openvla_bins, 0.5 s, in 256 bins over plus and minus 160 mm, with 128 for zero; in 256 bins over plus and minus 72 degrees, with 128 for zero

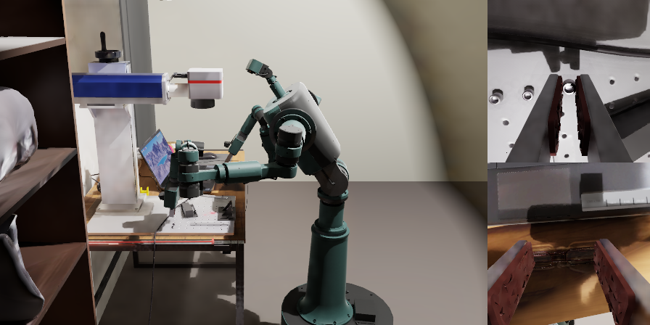R -75 -11 2232, -49 79 37, 17 -33 93, 36. L -270 189 1803, -15 88 46, 9 -45 89, 7. Base. Head 17 64. Camera 855, 0 -94 -34

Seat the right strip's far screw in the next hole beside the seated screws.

128 128 128 128 128 128 101 132 142 128 128 129 128 0 128 128 128 128 128
